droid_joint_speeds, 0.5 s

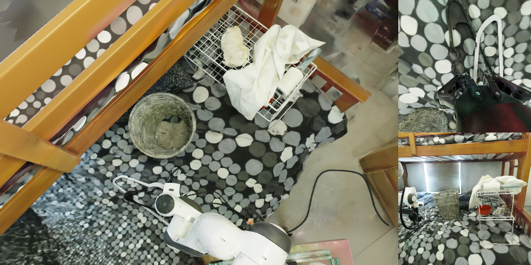R joints 46 31 5 -126 -9 157 23, 332 425 23, -1 -2 -100, -57 82 -1, 32. Camera 310 311 1411, 25 -2 -97, -8 -100 0

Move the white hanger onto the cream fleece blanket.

[0.01, 0.00, -0.01, 0.01, 0.00, -0.01, 0.01, 1.00]
